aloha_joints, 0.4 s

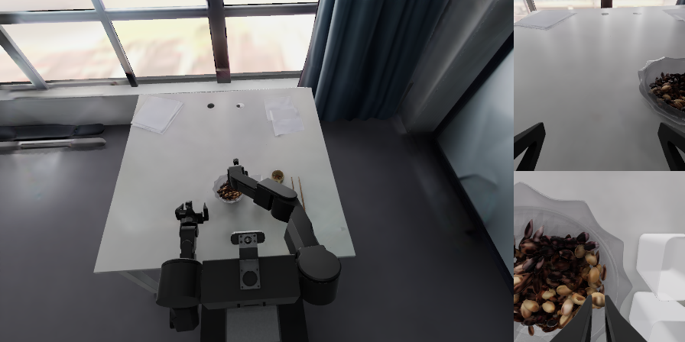R joints -62 -7 79 -42 -65 -45 70, 565 31 77, 16 -7 -98, 7 -99 9, 11. L joints -6 -8 4 107 7 -2 -32, 433 254 125, 94 0 -34, -1 -100 -3, 99. Camera -176 -9 1321, 55 -3 -83, -6 -100 0
[-0.103, -0.139, 0.061, 1.868, 0.125, -0.038, -0.551, 0.99, -1.075, -0.122, 1.382, -0.738, -1.141, -0.793, 1.216, 0.11]

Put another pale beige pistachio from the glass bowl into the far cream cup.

[-0.103, -0.139, 0.061, 1.868, 0.125, -0.038, -0.551, 0.99, -1.097, -0.021, 1.379, -0.831, -1.146, -0.750, 1.252, 0.06]
